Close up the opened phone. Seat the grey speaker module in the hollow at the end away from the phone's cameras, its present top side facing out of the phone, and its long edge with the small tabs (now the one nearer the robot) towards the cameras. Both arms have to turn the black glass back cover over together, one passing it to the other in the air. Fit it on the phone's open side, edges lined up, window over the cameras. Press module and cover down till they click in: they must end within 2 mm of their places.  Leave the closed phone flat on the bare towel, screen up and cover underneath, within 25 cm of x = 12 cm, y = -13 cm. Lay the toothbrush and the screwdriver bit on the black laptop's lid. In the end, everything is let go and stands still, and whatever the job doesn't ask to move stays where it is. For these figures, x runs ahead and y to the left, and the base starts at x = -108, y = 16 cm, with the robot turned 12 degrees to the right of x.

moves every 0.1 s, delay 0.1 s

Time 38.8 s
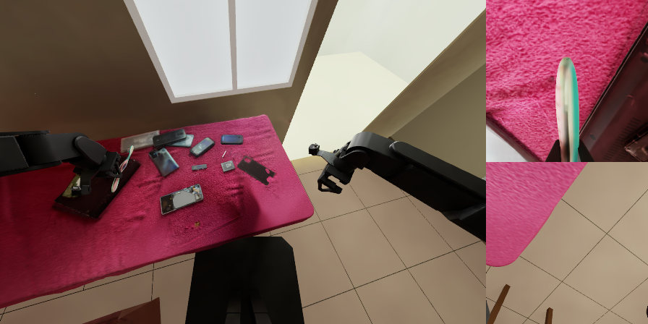C558 R574617303499600500561500579100e634559251 L388620304502600500400502496009e371517254

L456503490500514501500
L455502491501514502500
L467501493501505502500e495504485
L470501494501503501500e496505487
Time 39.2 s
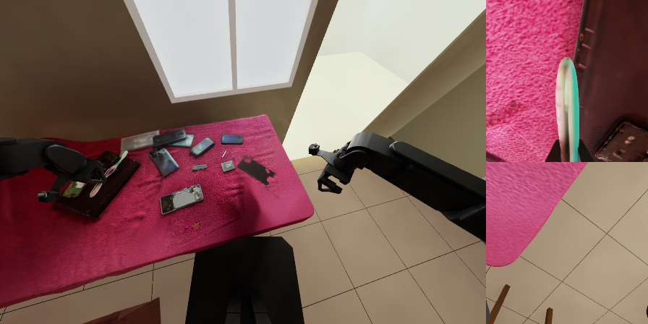C558 R574617303499600500561500579100e634559251 L375621301500600500401500516009e369517248

L476502495501509500500
L469501495501507502500
L477501496
L481503496500501501500
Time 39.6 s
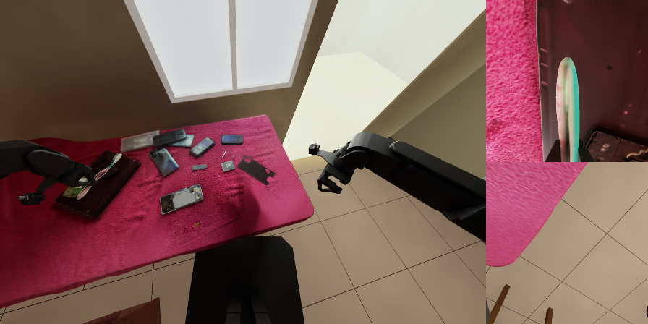C558 R574617303499600500561500579100e634559251 L368622299500600500404500529009e368518246

L485504495500504500500
L482505495500503501500
L486504496500502501500
L487504497500502501500
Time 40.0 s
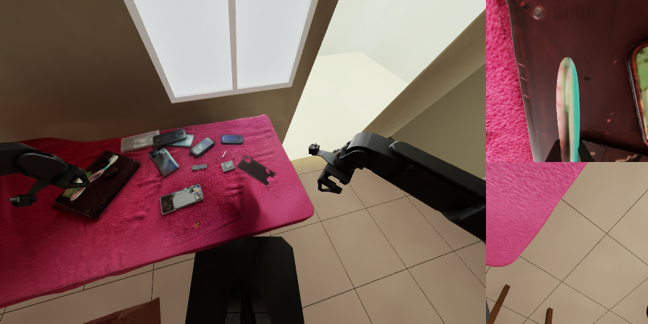C558 R574617303499600500561500579100e634559251 L364623298500600501407500536009e368518246

L489504497500502500500
L488504496500502501500
L489504497500502501500
L494503499
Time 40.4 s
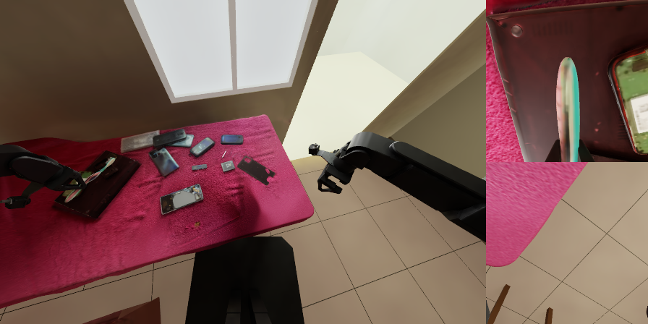C558 R574617303499600500561500579100e634559251 L361624297501600501408500540009e368518246

L495503500
L499503500
L499503500
L499502501
L499502501
L500502501
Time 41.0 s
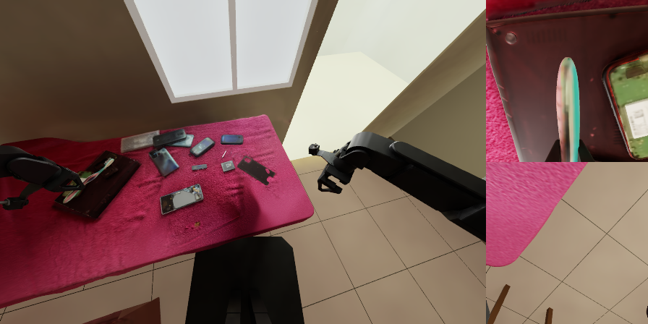C558 R574617303499600500561500579100e634559251 L359624296500600501408500540009e368518246

hold
hold
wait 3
L507508498
L513514496500501500500
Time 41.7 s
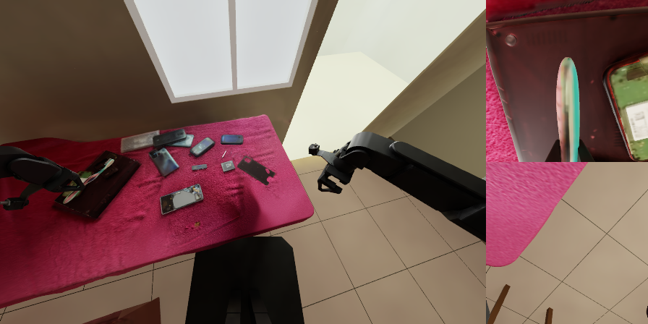C558 R574617303499600500561500579100e634559251 L359625297499600502408499538009e368519246

L516514493
L517514495498502498500
L512515495
L509515495
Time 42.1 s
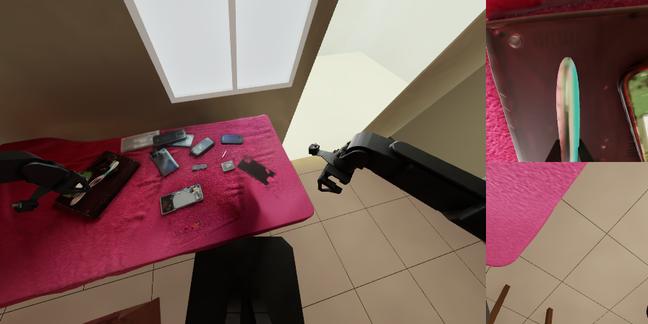C558 R574617303499600500561500579100e634559251 L363630296499600501408499540009e369521248

L506512495
L505510496e500508499
L505509496e499508498
L503508499
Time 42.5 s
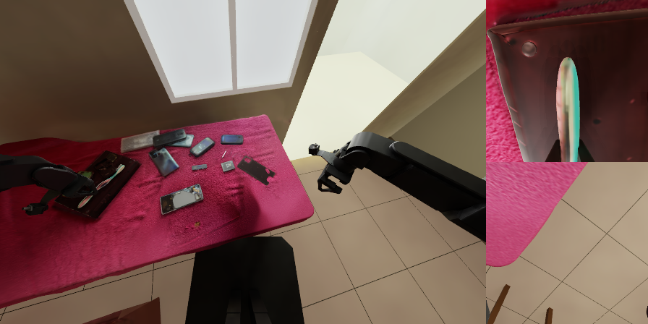C558 R574617303499600500561500579100e634559251 L365634294500600500408501540009e369523249

L501507501
L500506502
L499504499
L499502499
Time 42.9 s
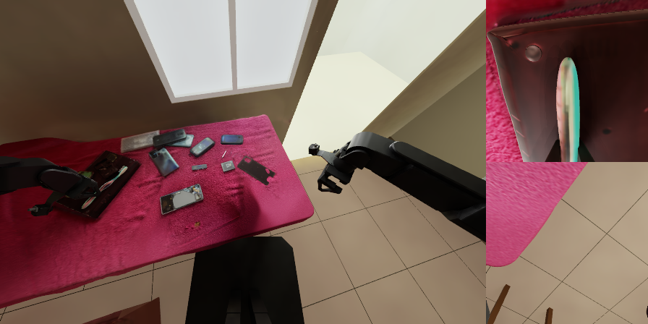C558 R574617303499600500561500579100e634559251 L365635294501600500409501540009e369524250

hold
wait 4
L500501499500500500521
L500501499500500500521
L500501499500501500514
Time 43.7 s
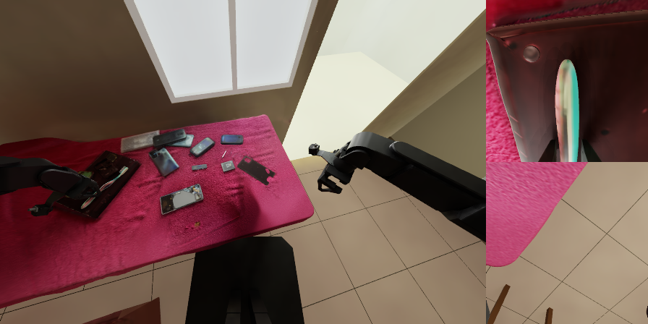C558 R574617303499600500561500579100e634559251 L365635294500600500408500540028e369524250

hold
hold
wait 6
L500487501
L501473502
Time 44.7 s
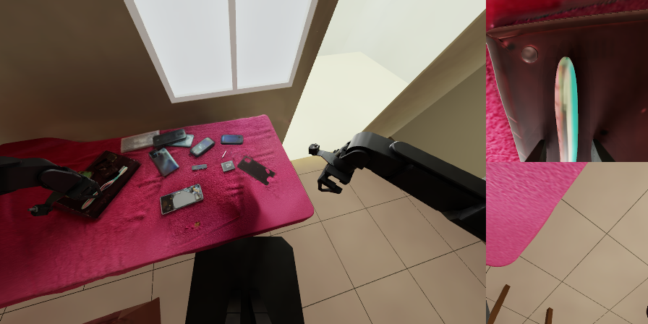C558 R574617303499600500561500579100e634559251 L365635293499600498409500541029e369523249

L512469509
L525474516503499499500
L538485518502501498500
L541489520502501497500
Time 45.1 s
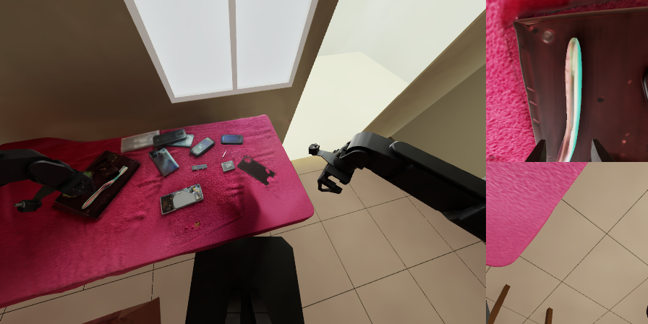C558 R574617303499600500561500579100e634559251 L370625296497600498408498539029e368520246

L541492520501501497500
L543494522502502498500
L545495523502502497500
L544495520501502497500
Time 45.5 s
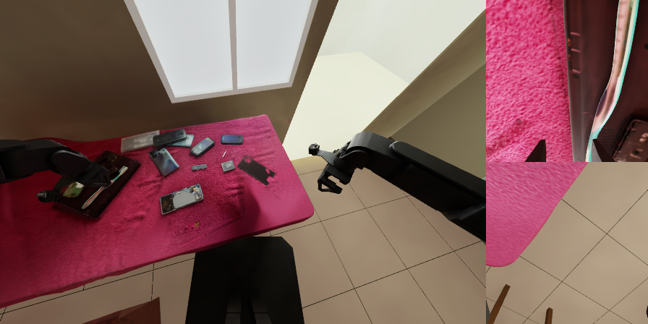C558 R574617303499600500561500579100e634559251 L383624302498600499407499538029e369521249

L542496521
L542496521501501498500
L542496520501501498500e507511517
L542496520502502498500e508512517
